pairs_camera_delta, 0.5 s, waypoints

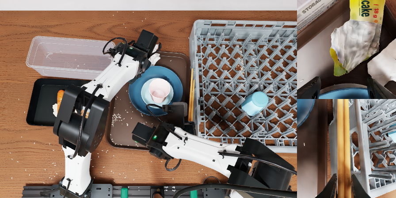R 134 87 832, 49 -26 83, 85 -7 -52, 13. L -56 -109 928, -12 -1 99, 70 -71 7, 49. Camera 913, 0 -34 -94

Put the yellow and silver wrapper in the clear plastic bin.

R: position x=+17 y=-42 z=-64 rotation rx=+5.0 ry=-8.7 rz=+0.5 grip=-13 | L: position x=-11 y=+7 z=+35 rotation rx=-1.6 ry=-2.1 rz=+0.7 grip=+1
